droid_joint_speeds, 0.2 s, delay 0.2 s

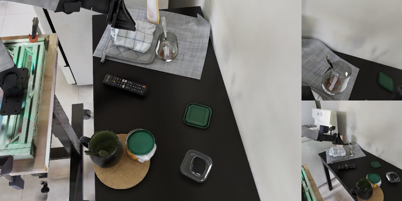R joints 30 95 58 14 36 -10, 442 131 183, 94 -14 -31, -1 -92 39, 41. Camera 448 -585 880, 4 51 -86, 100 -8 0

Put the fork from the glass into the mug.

[0.14, 0.23, 0.25, -0.06, 0.20, 0.03, 0.46]
